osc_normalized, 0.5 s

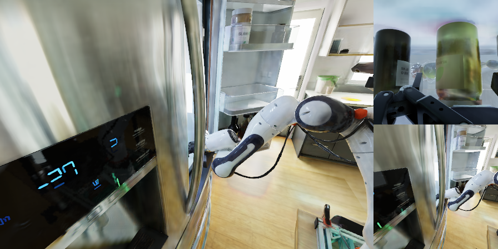R 776 -104 83, 85 12 -51, -14 99 0, 88. Camera 322 455 607, 52 -74 -43, -82 -57 -3

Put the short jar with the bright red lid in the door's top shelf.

[-0.232, -0.076, 0.135, -0.012, 0.081, -0.101, -0.99]
